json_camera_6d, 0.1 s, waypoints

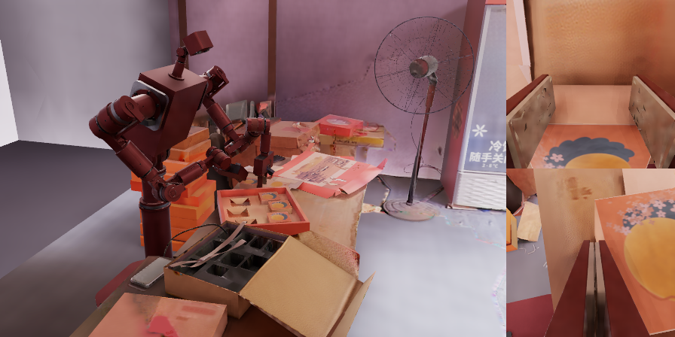R -60 52 2172, 39 41 82, 84 19 -50, 0. L 41 69 2143, -7 93 37, -38 32 -87, 44. Camera 846, 0 -94 -34
{"right": {"position": [-0.060, 0.052, 2.172], "rotation": [0.367, -0.889, 0.274, 0.844, 0.195, -0.500], "gripper": 0.000}, "left": {"position": [0.041, 0.069, 2.143], "rotation": [0.921, 0.202, -0.332, -0.382, 0.316, -0.868], "gripper": 0.044}}

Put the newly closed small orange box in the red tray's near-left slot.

{"right": {"position": [-0.059, 0.054, 2.170], "rotation": [0.357, -0.890, 0.282, 0.853, 0.188, -0.487], "gripper": 0.000}, "left": {"position": [0.038, 0.070, 2.145], "rotation": [0.921, 0.200, -0.335, -0.385, 0.318, -0.867], "gripper": 0.044}}
